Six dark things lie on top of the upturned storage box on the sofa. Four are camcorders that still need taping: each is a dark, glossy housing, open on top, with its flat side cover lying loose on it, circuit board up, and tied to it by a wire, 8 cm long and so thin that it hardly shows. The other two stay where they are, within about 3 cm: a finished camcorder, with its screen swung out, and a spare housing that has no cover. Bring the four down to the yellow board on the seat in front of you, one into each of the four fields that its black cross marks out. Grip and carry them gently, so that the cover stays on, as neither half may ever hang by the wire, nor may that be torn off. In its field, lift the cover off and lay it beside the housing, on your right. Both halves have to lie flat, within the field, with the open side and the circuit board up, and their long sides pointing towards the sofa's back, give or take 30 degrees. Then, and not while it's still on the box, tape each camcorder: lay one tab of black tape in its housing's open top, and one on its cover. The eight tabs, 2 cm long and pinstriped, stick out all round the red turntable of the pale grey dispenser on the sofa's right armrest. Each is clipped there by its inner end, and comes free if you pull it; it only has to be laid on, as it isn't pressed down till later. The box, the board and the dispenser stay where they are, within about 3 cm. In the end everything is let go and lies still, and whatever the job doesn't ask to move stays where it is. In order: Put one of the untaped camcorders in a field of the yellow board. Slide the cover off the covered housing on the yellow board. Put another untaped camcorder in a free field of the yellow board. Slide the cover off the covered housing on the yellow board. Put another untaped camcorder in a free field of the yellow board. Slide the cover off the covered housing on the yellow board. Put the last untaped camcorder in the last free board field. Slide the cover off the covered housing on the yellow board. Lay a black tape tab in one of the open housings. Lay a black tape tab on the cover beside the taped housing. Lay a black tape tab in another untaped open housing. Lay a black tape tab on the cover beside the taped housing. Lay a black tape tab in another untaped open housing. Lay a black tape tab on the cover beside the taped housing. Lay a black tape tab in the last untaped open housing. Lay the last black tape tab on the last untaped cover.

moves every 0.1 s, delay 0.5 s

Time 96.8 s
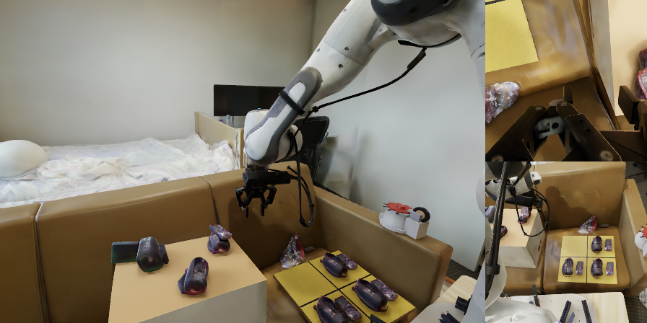C516 R507598431497600503403498478048e575462363

R469503500498504499500
R473503502498504499500
R477503503498504500500
R477503503498504500500
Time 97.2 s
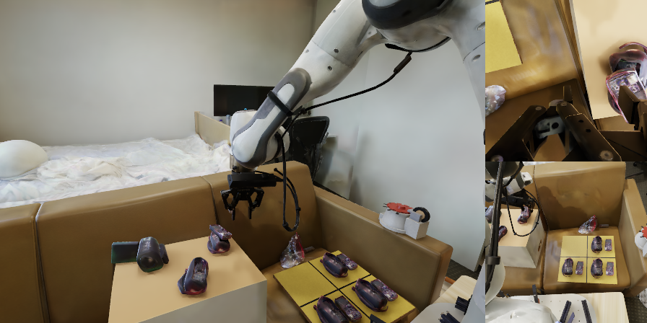C516 R496599426497600503402497479048e570463363

R478503502498504499500
R479503502498504499500
R480503502498504499500
R481503502498504499500
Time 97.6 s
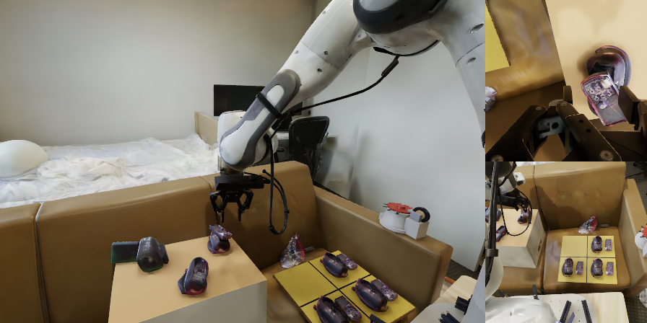C516 R489599424496600503402497479048e566465362

R481503503498504499500
R483502503498503499500
R485502504498503499500
R488502505498503499500
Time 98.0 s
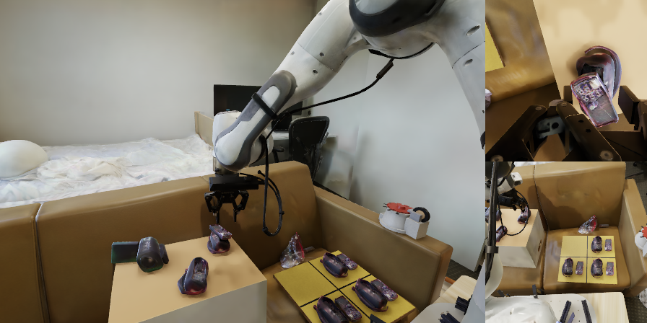C516 R485599423496600503402497480048e565466362

R490502505498503499500
R491502505498503499500
R491503505498503499500
R490502505498503500500
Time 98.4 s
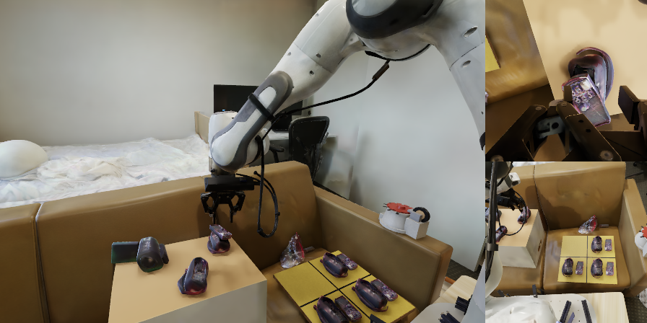C516 R483599422496600503402497480048e564467363

R491500505
R494499504
R497498503
hold
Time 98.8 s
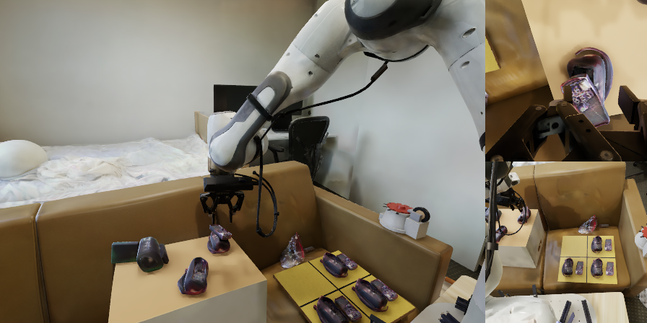C516 R483600422497600502402498481048e563468363

hold
R502499499
R502500498
R502500498
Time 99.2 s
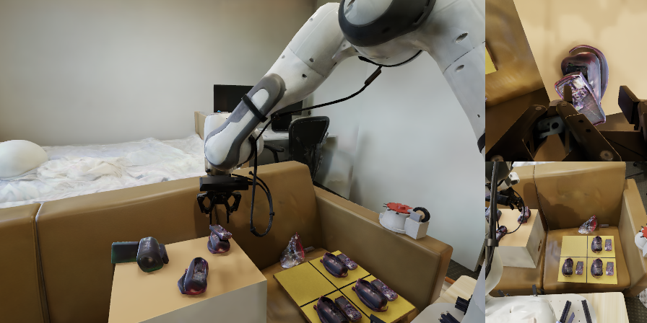C516 R480600424497600500401497483048e561469364

R502500498
R502500498
R502500498
R502500498
R502499499
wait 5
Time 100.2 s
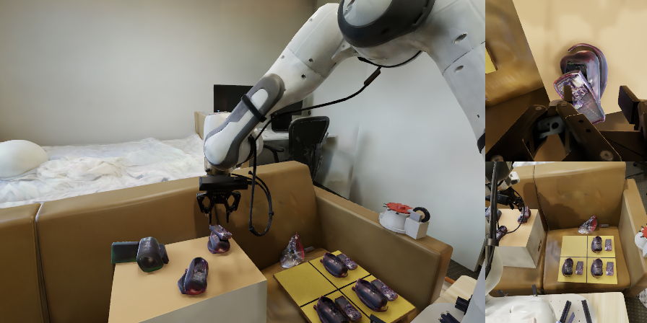C516 R480600423497600500401497483048e561470364

hold
R501503498500500500537
R501508496500500500537
R501520493499500500534
R500530491498500500526
R497541493498500501517
R494547497499500501509
R493546500
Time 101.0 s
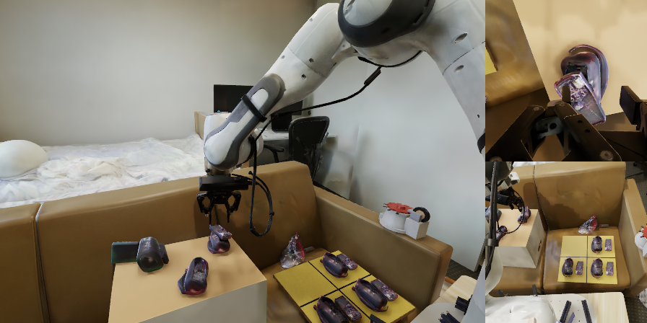C516 R481600423497600500401498483060e561470364

R492541503
R490535505
R489528507
R489524508
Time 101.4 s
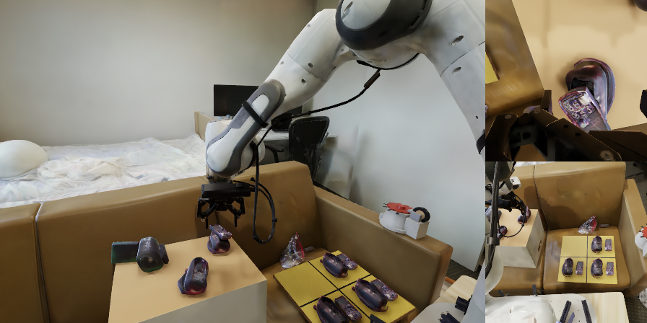C516 R483609419498600497401498483085e560472366

R489519509
R490518509
R490517509
R490518509
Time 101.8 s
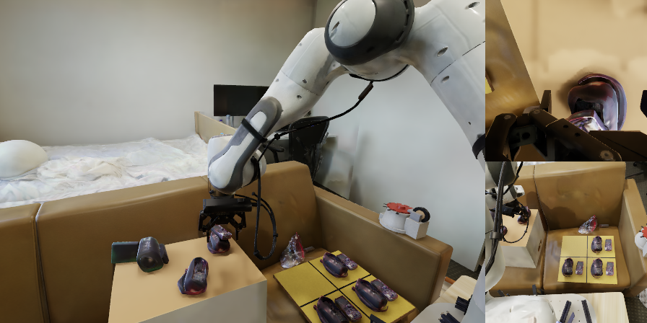C516 R483617418498600496401497484085e558476368

R490519508
R490520508
R491517508
R491514508
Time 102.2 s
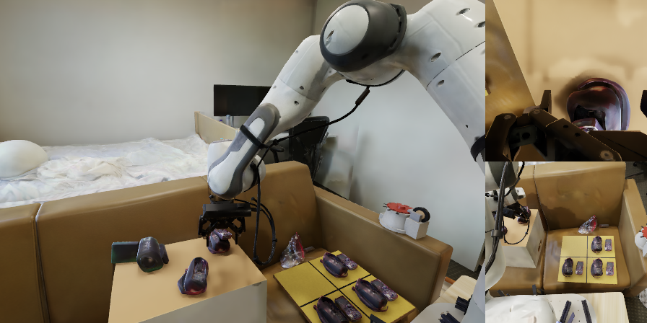C516 R483620418498600496401497484085e557479369

R491512508
R491510508
R491509508
R492509506
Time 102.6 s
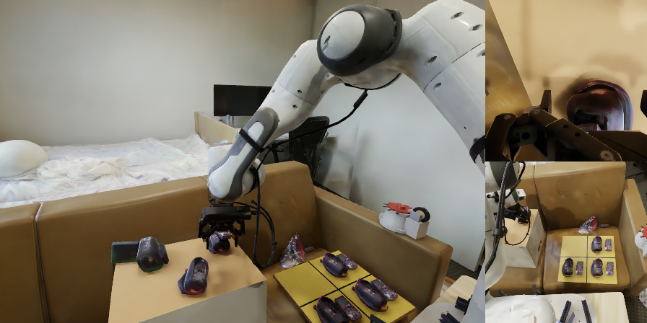C516 R483623418498600496401497483085e556480369

R494507504
R497504503
R499501502
hold
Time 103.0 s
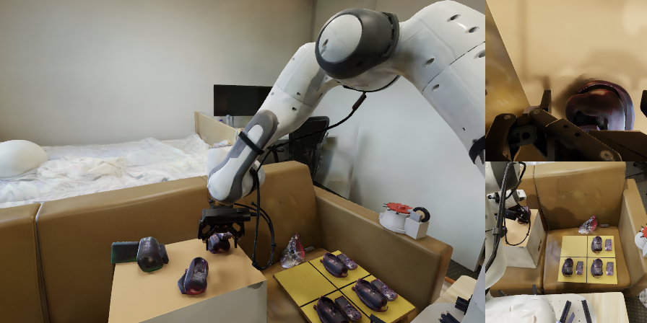C516 R482624419498600497401497483085e555482370

R501498500
R502498499
R502498498
R502498498
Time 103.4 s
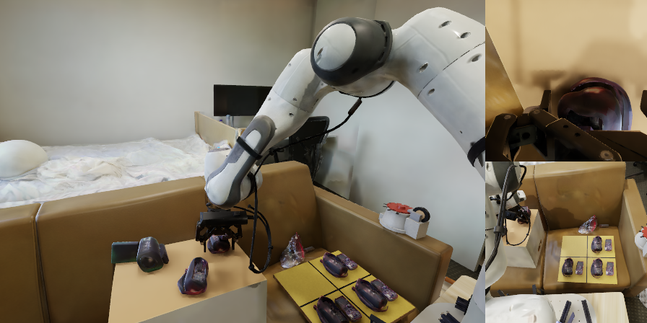C516 R480626420497600498401497483085e554484371

R502498498
R502498498
R502498498
R502498498
R502498498
R502498498
R502498498
R502498498
R502498499
R501498499
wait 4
